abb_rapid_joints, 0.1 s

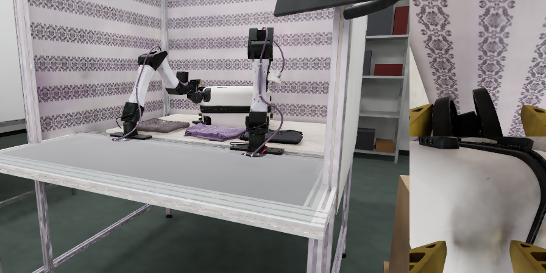R joints 13 92 79 -33 -10 81, 427 -172 207, 62 32 -72, -65 -31 -69, 50. L joints -3 118 69 45 2 -92, 586 243 184, 99 -13 -8, 8 1 100, 69. Camera -1213 -687 312, 88 44 -20, 45 -89 0
T_ROB_R: MoveAbsJ [12.7,91.9,79.3,-33.5,-10.0,80.8], vmax, fine, tool0;
T_ROB_R: g_MoveTo 50.1;
T_ROB_L: MoveAbsJ [-2.5,117.9,68.9,45.1,2.4,-92.0], vmax, fine, tool0;
T_ROB_L: g_MoveTo 68.6;

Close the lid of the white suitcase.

T_ROB_R: g_MoveTo 50.0;
T_ROB_L: MoveAbsJ [-2.6,117.9,69.0,44.3,2.9,-92.4], vmax, fine, tool0;
T_ROB_L: g_MoveTo 67.9;
